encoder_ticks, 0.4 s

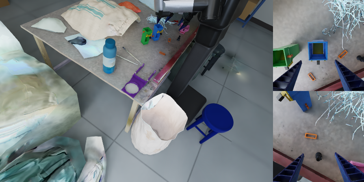R joints -17 -48 38 -141 -34 90 -64, 250 -135 131, 28 24 -93, 62 -78 -1, 78. L joints -71 41 -64 -113 59 89 23, 348 38 183, 24 -8 -97, -32 -95 0, 83. Camera -246 1158 868, 29 -51 -81, -72 -67 17
1852,1502,2483,445,1663,3068,1321,78,1243,2510,1316,766,2720,3055,2306,83

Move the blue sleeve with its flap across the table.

1850,1501,2485,445,1663,3066,1322,78,1268,2484,1279,835,2676,3000,2333,84
